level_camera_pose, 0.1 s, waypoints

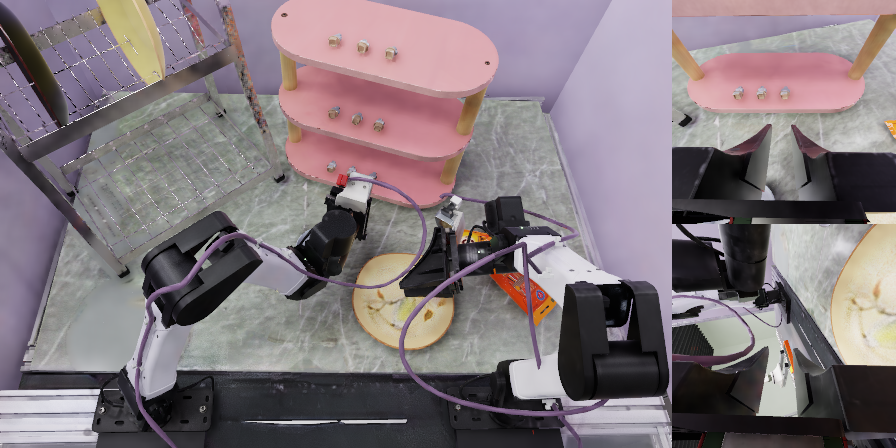R 138 804 359, -95 31 4, 31 95 1, 31. L 54 850 561, 32 15 94, 95 1 -32, 26. Camera 947, 1 86 51, 100 -1 0
R534701340405531504531595501031 L513713390532515594595501468026

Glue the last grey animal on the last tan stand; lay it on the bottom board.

done
